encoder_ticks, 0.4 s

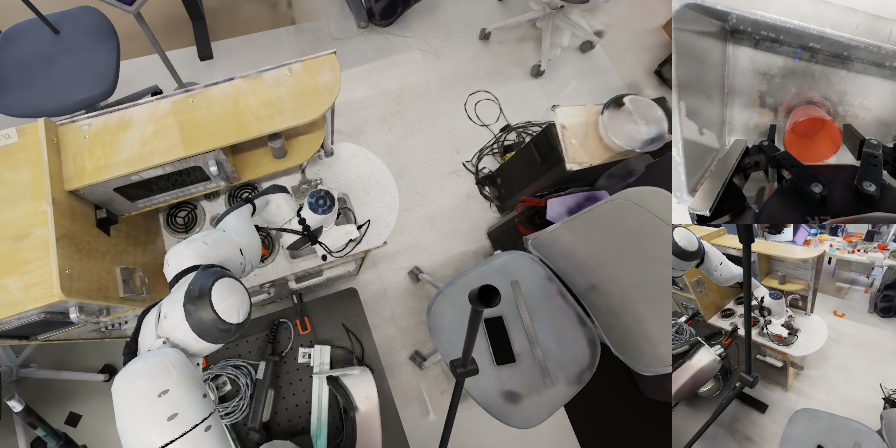R joints 12 84 -36 -83 81 144 -81, 585 -236 -45, 9 2 -100, -25 97 0, 75. Camera 254 -196 1070, 28 -8 -96, -27 -96 0
2181,2998,1641,1099,2974,3688,1121,75

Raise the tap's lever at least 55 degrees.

2181,2994,1641,1094,2977,3687,1116,78
